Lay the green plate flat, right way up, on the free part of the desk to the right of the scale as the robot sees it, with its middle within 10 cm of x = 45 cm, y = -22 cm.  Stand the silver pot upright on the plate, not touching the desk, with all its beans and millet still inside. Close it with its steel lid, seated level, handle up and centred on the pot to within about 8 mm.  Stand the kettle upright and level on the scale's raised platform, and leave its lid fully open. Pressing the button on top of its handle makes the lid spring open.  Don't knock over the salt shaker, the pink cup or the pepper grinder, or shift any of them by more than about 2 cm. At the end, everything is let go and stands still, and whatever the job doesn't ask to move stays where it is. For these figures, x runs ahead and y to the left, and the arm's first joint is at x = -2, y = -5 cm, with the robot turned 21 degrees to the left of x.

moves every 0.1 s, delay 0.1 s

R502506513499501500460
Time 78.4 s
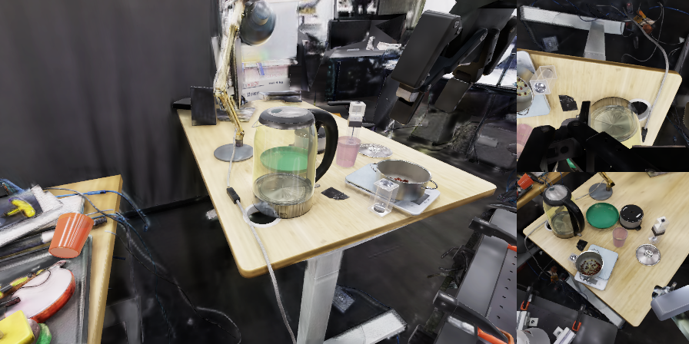C530 R551522320489598519413500451088e664433258

R505512526499502500460
R508520545496508500460
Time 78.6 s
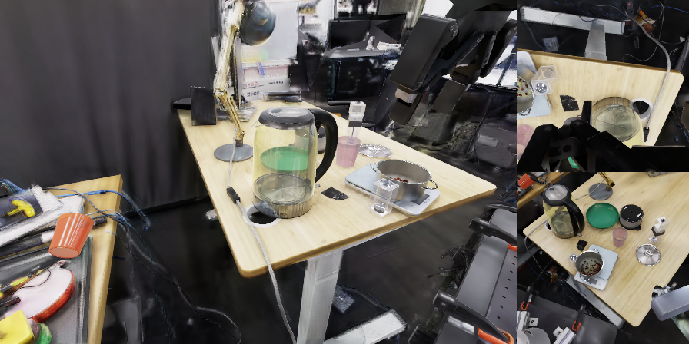C530 R551523323489598519412499452080e663432258

R508523553493513501460
R509524558490517502470
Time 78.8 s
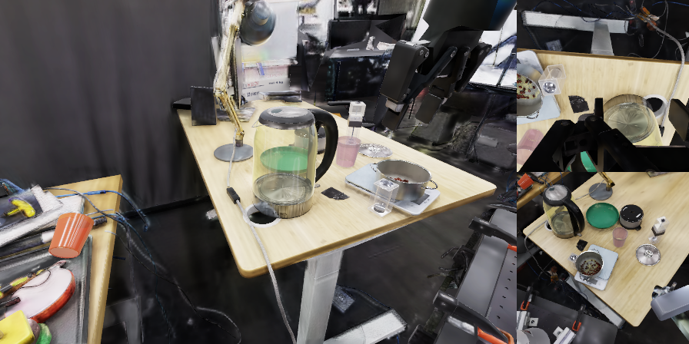C530 R554529336490598515408496462056e654428263

R509524557489519503479
R510523555489519504489
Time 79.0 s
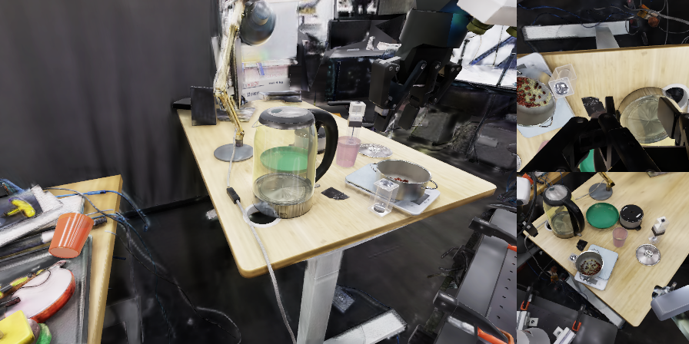C530 R556533346490599510404493473042e647424268

R511523555489518504500
R515522555489517505500
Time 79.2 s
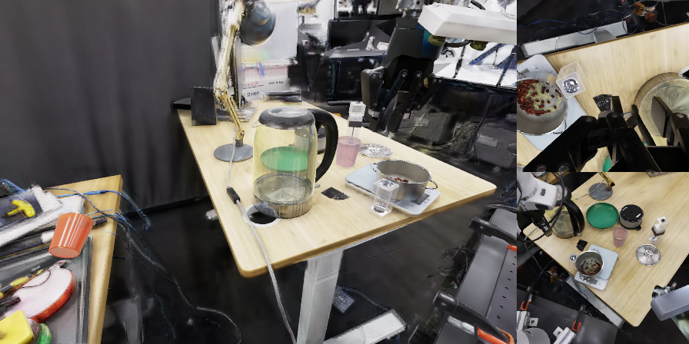C530 R559539357488599503401488489035e640421278

R516521556490517506500
R518520554491516507500
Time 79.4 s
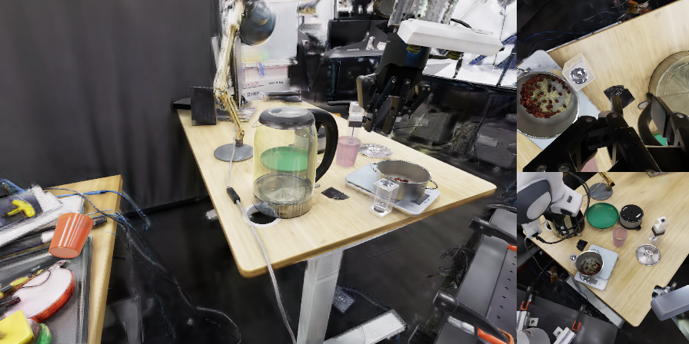C530 R563543369484599497401484503035e634419289

R519520553491515508500
R507523548492514508500
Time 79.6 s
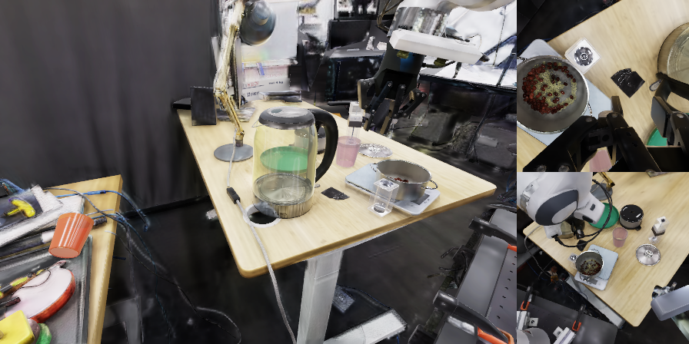C530 R567548381479597493403480517035e630419299

R494527544493513508500
R475533541494513508500
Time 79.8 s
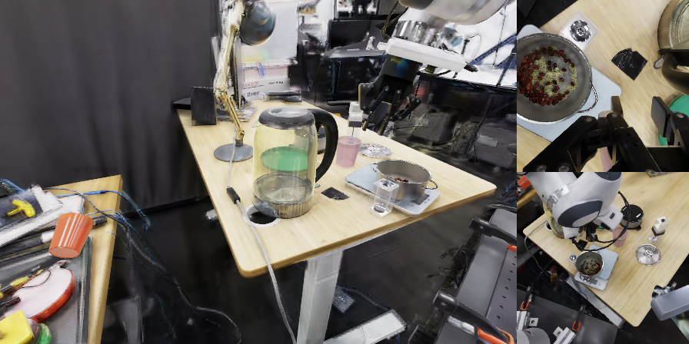C530 R569553391472595490407476529035e626421310

R470536544494514509500
R467537545495513510500
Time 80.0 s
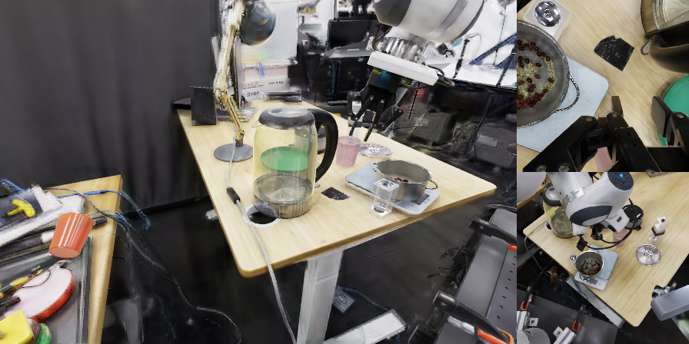C530 R564560399465593489412472540035e620425321

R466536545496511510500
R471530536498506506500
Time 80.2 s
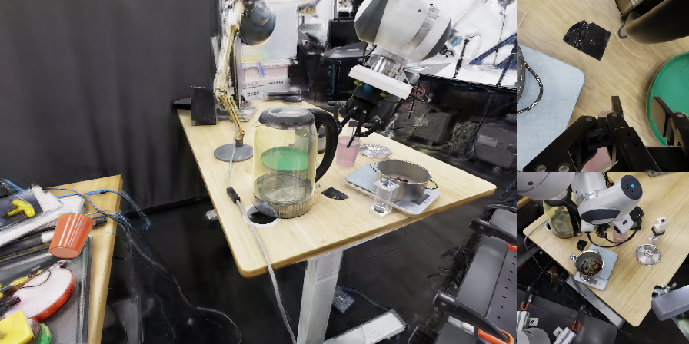C530 R557568408458590489419468549035e615432332

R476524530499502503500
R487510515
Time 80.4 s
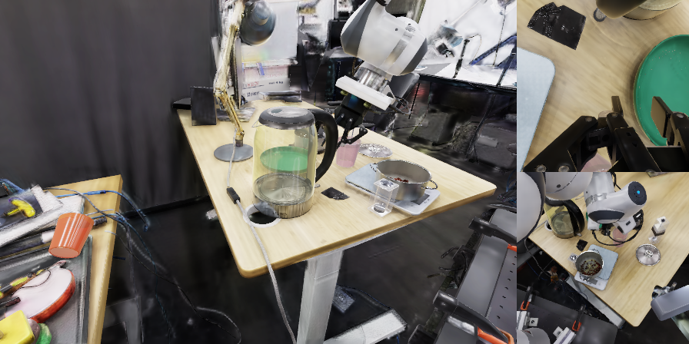C530 R552575416455588489422466552035e611438341

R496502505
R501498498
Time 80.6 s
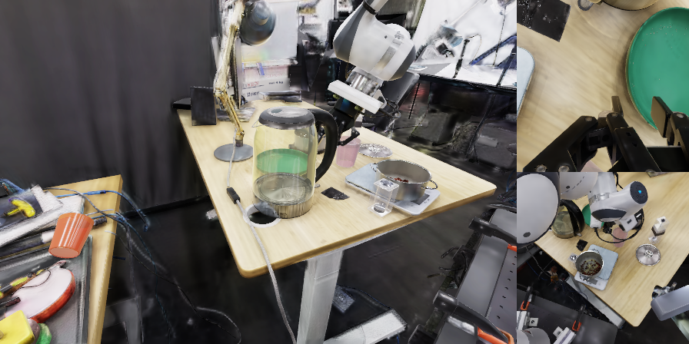C530 R549577418454588490422465552035e610441343

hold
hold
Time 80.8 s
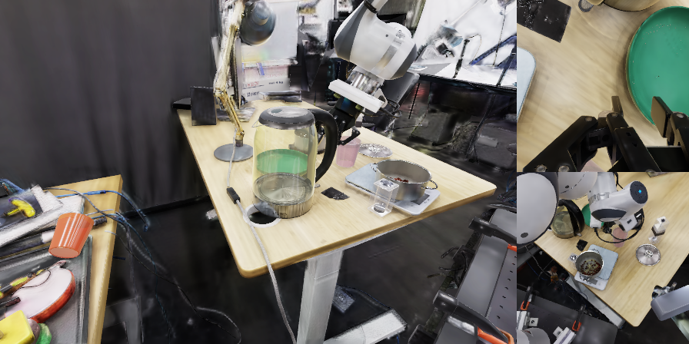C530 R549576418454588490422465552035e610441343

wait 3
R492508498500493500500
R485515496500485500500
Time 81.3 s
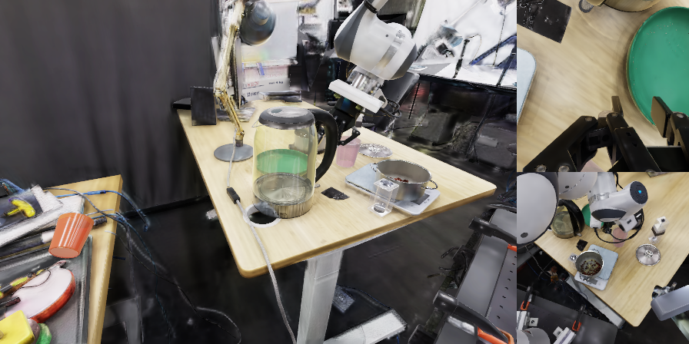C530 R549577418454588489421465551035e610441344

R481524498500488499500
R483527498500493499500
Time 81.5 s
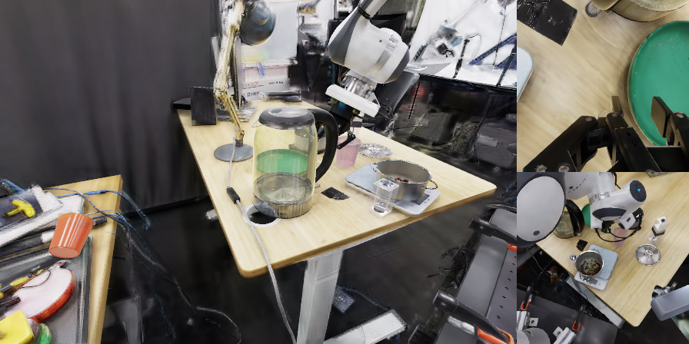C530 R545580416455588484416465542035e608444346

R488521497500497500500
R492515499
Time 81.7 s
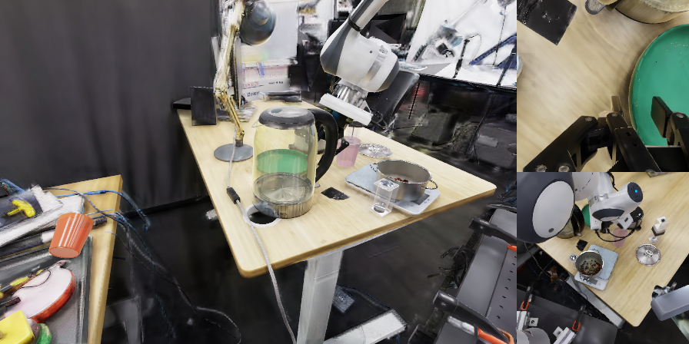C530 R542586415457588481414466539035e606448349

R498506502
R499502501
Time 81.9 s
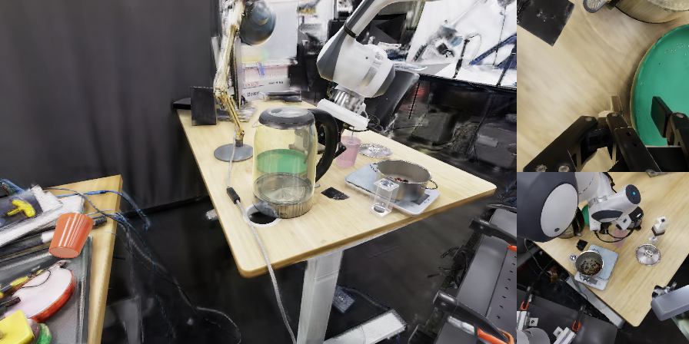C530 R541588415456588481414466539035e605450350

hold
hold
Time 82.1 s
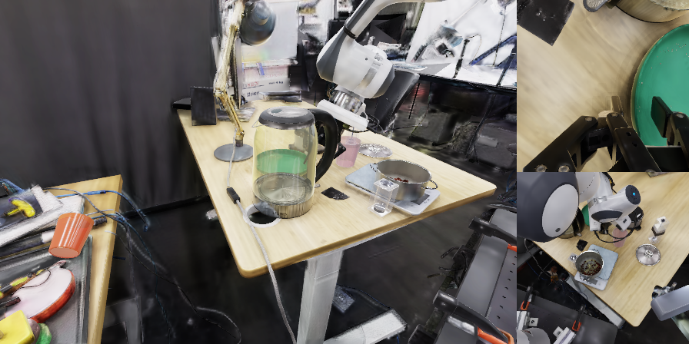C530 R541588415456588481414466539035e605450350

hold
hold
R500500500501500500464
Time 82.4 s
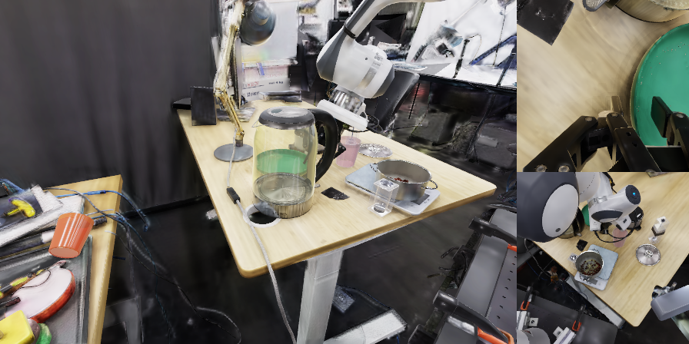C530 R541588415456588482414466539035e605450350

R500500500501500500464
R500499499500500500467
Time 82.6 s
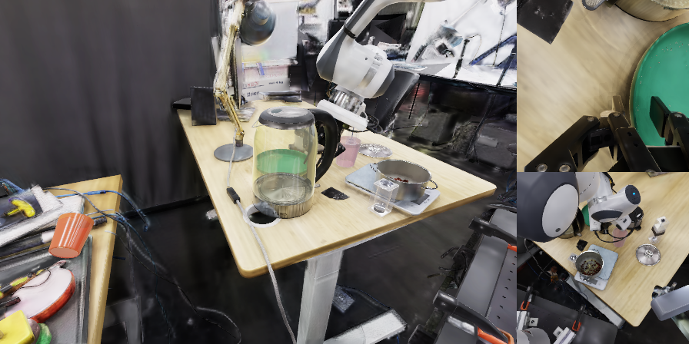C530 R541589415456588482414465538028e605450350

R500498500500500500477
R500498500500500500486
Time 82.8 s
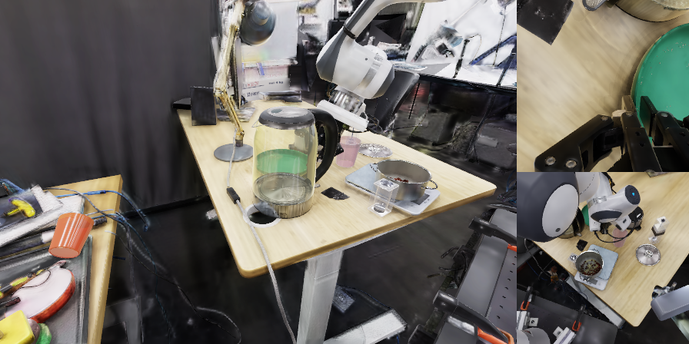C530 R541589415456588482414465538008e605450350

hold
R500489500
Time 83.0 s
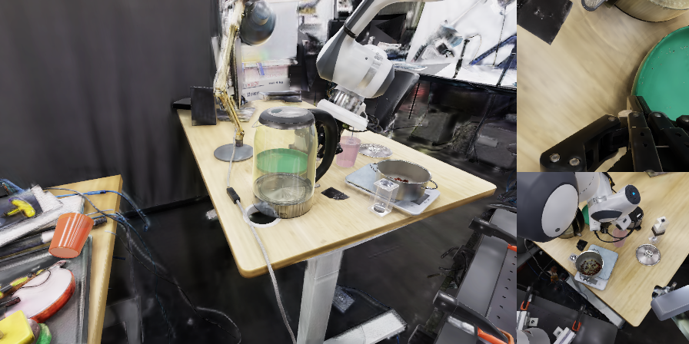C530 R541588415456588482415465538003e605449350

R498477501
R490463508500498499496
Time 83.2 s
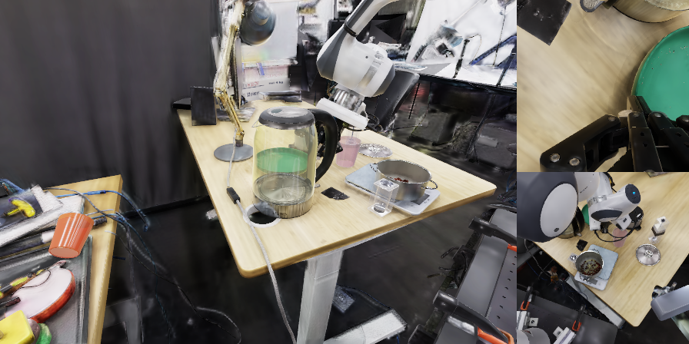C530 R540586416456588482415465539003e605448349

R482458514500497499496
R486454524499492499496
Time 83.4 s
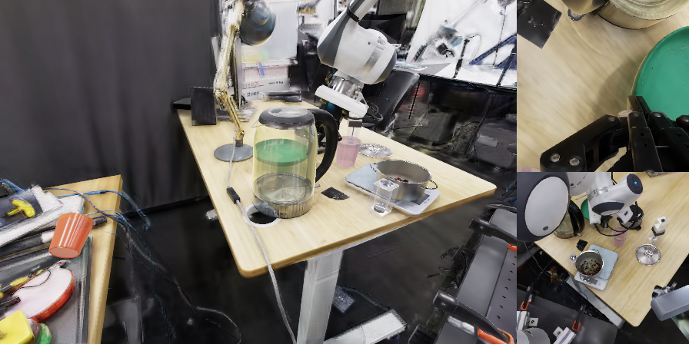C530 R538577418456588482414465537003e606446347

R497452528499486499496
R521456530499482499496
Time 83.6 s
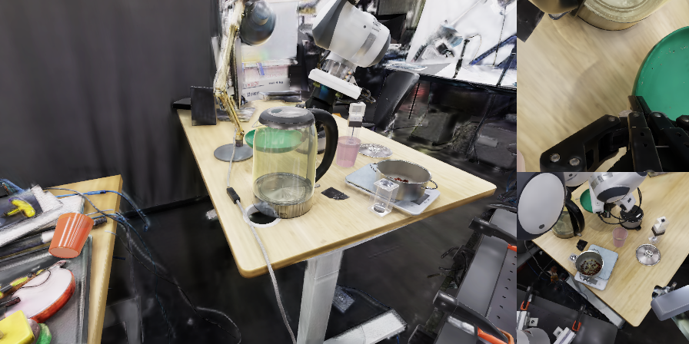C530 R535567423458588479411465530003e606445346

R534463527499479500496
R550477520499479500496
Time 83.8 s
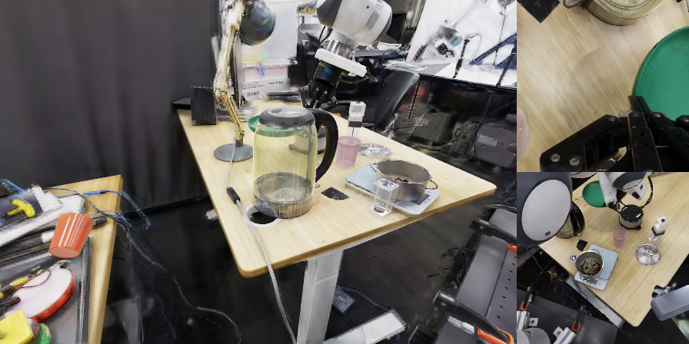C530 R540557429462588473408466517003e609446348

R557482517500479500496
R562491510500479500496
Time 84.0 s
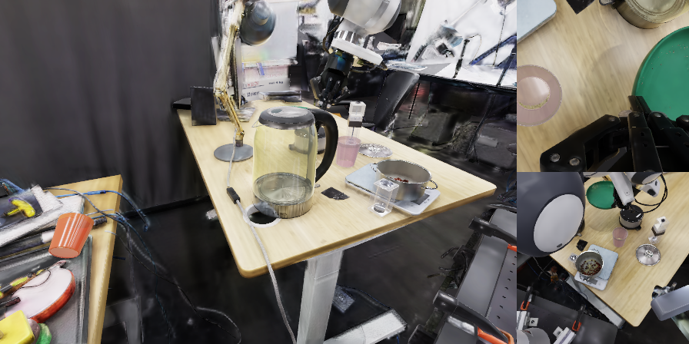C530 R552552433467588467406465502003e612447351

R562495508499480500496
R563500506500481499496
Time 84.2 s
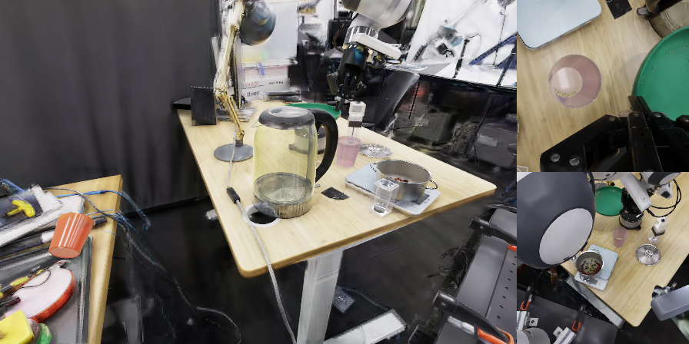C530 R566551434472588462407465487003e616447353

R564502505500481499496
R564506501500482500496
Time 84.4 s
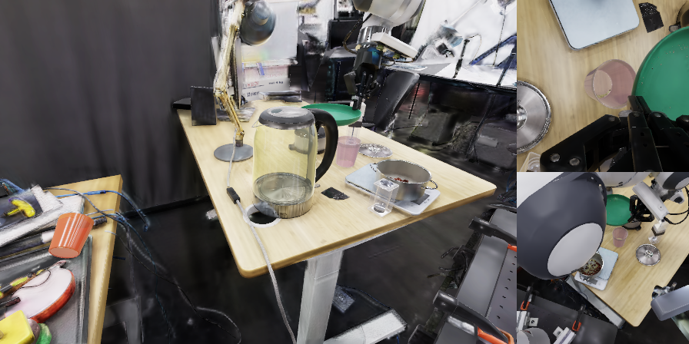C530 R580551436479588458410466474003e620448355

R565509500500483500496
R565513499500485500496
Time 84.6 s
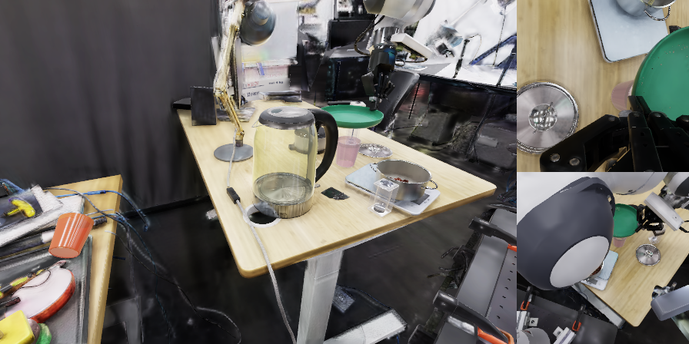C530 R594552436484588456414465462003e623448356

R563515497500485500496
R562520495500486500496
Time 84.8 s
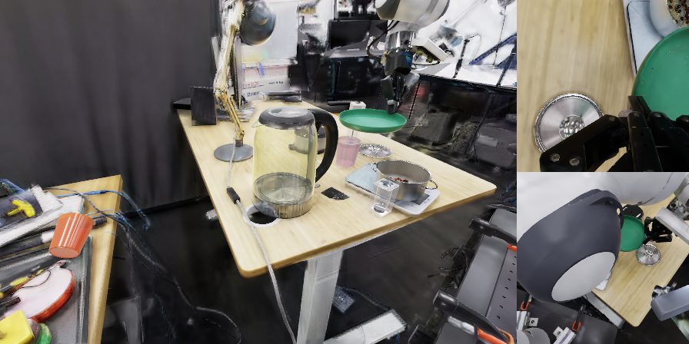C530 R608555435489588454419465452003e626449356

R562523494500487499496
R559530492500490500496
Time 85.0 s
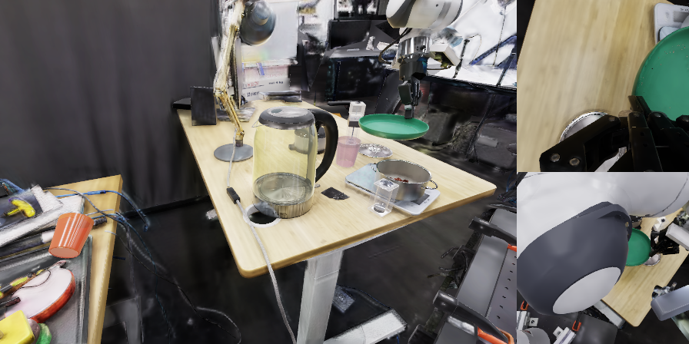C530 R622559434494588453424465445003e630449357

R556534491500493500496
R543543489
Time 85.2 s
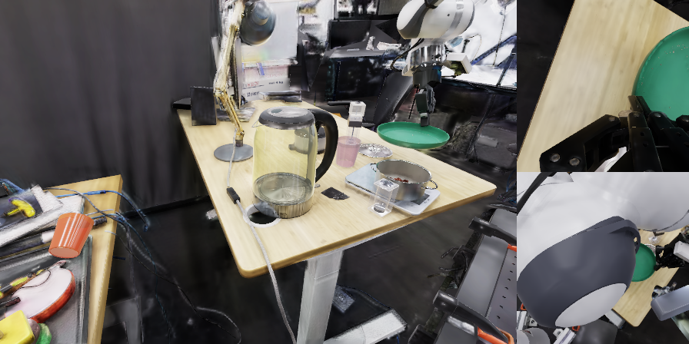C530 R634565432497588452428465440003e633450358

R530547489
R510541492
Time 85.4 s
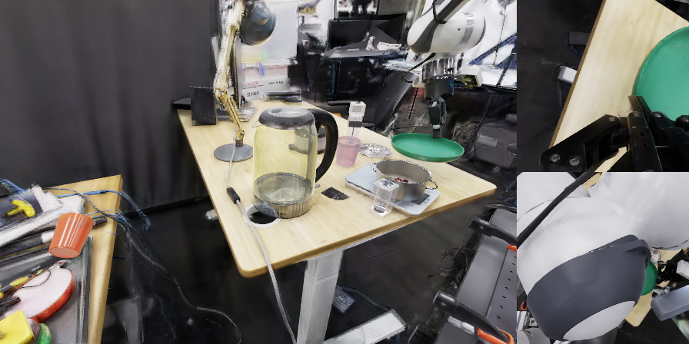C530 R644578429498588452429465439003e636453360

R501533496
R497520500
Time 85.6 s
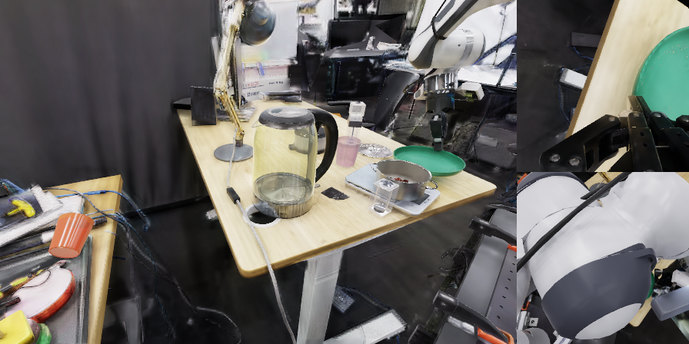C530 R645584427498588452429465439003e636455362

R499514501
R500506501
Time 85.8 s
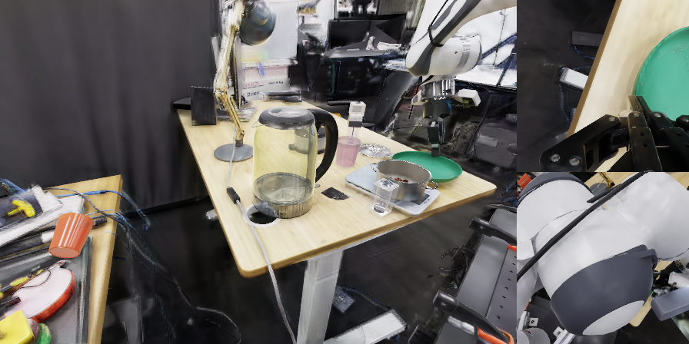C530 R645587427498588452429465438003e636457363

R500501502
hold
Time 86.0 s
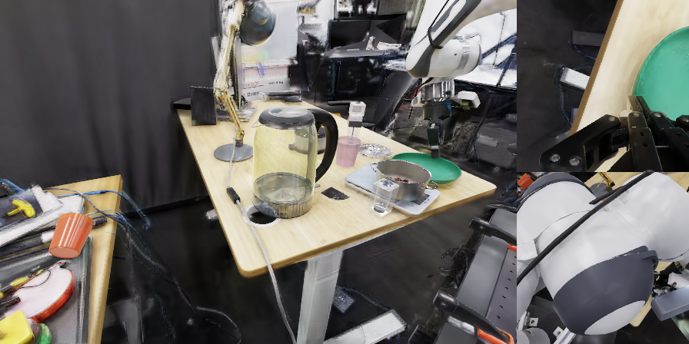C530 R645588427498588452429465438003e636457363

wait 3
R499500501501500500527
R499499501501500500527
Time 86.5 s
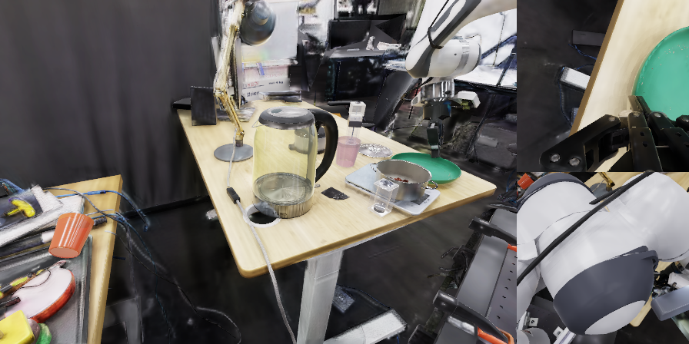C530 R645588427498588452429465438004e636457363

R499487507500501500525
R499475512500501500516
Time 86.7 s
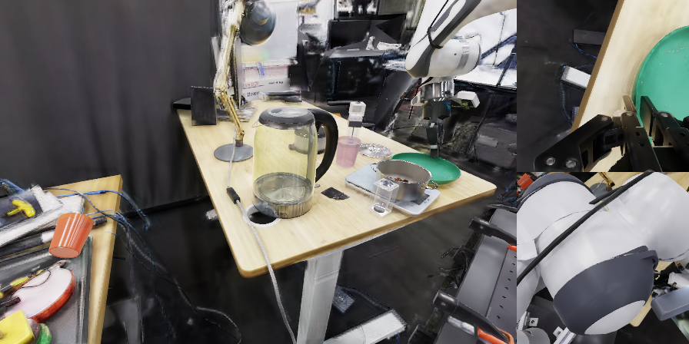C530 R644588428498588453429466438018e636457363

R488466512500500500507
R477467505
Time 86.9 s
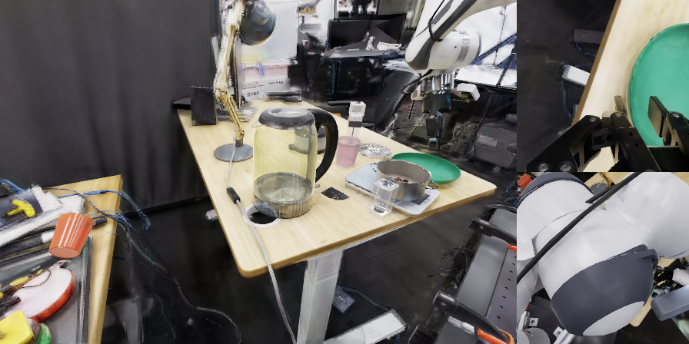C530 R644581431498588453429465439029e636456362

R457472495503504499500
R446475489506508499500
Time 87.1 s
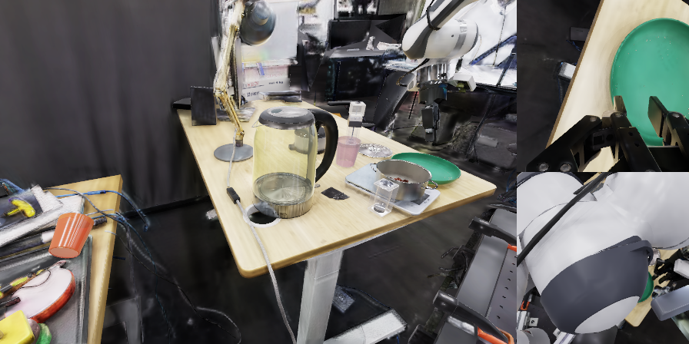C530 R637575432497588453428466439029e634452360

R443475481509512498500
R446474480511516498500
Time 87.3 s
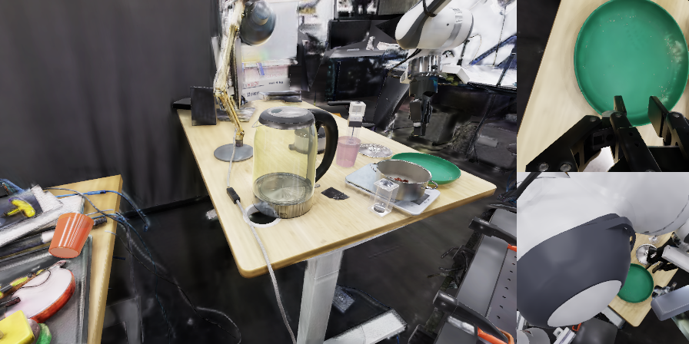C530 R625569429495591458424470443029e630446354

R451476471512517497500
R456479462512518497500
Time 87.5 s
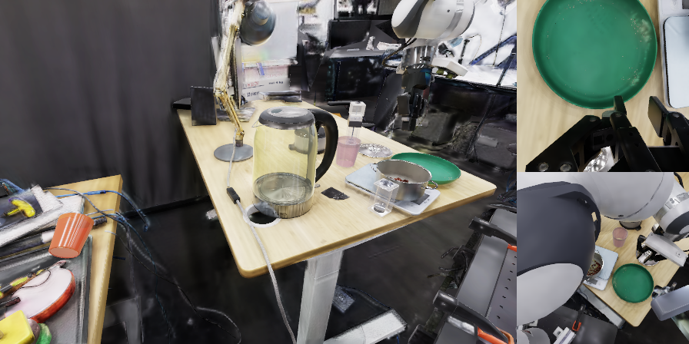C530 R613563425492594467416475451029e628438345

R458490454511519496500
R461498452511520495500
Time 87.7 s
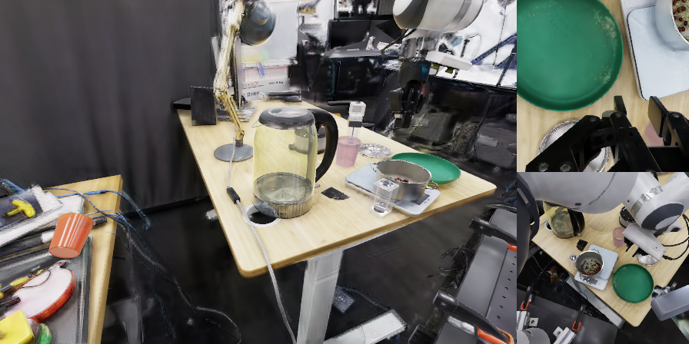C530 R604559417490597476409481462029e626430334

R463506451511520494500
R463508451511520494500
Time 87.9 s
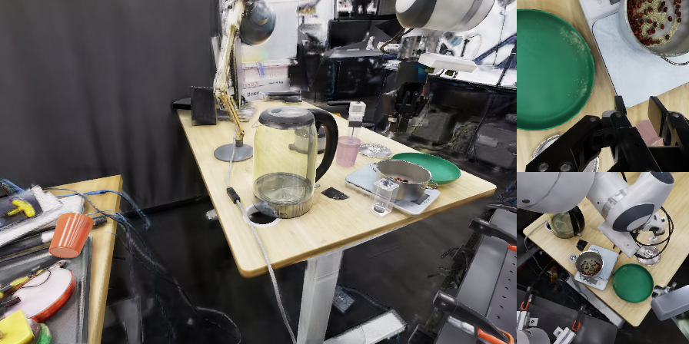C530 R595559407491598484404487475029e626425323

R466509452509520493500
R467509455508520492500
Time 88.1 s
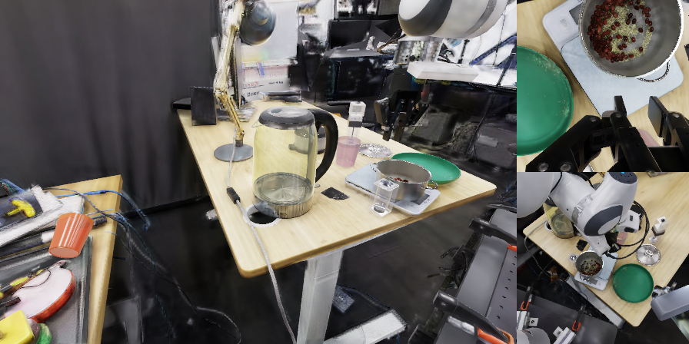C530 R587561396494600492401493490029e625422315

R471508463506513495500
R476507469504506497500
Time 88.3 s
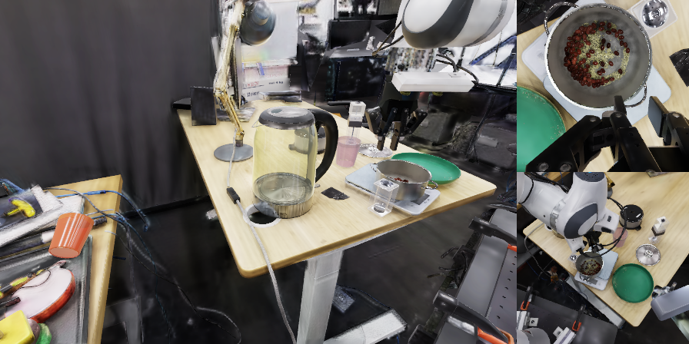C530 R579563387498600498400498503029e624421310

R491503486501503499500
R498500498
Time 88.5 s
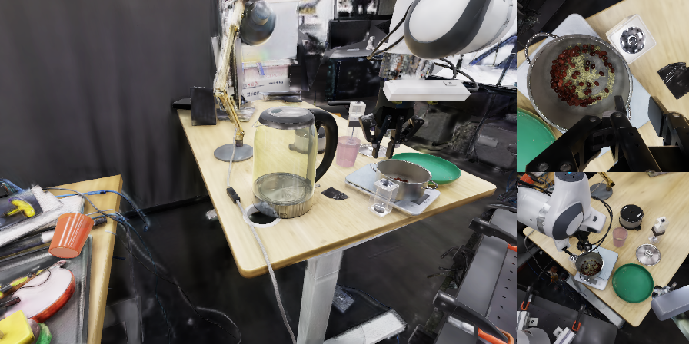C530 R575564381500600500400500506029e624421308

R502499503
hold
